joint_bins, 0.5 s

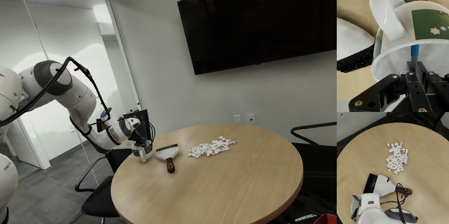R joints 31 52 -15 -97 -19 181 35, 743 259 75, 56 6 -82, -12 99 -1, 10. Camera -2 -503 514, 79 56 -26, 51 -83 -24

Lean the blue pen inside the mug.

130 128 126 127 129 129 129 74
